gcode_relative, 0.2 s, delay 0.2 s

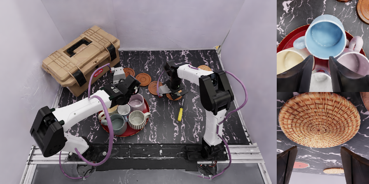R 377 -214 25, 5 -10 -99, 90 43 0, 78. L 291 134 150, 73 20 -65, 26 -97 0, 28. Camera -126 22 852, 51 2 -86, 0 -100 -3

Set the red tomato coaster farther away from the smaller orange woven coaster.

T1 G91 G1 X2.6 Y-12.9 Z7.2 A2.7 B1.0 C-7.4 S91.3
T2 G91 G1 X0.0 Y0.0 Z0.0 A0.0 B0.0 C0.0 S27.2
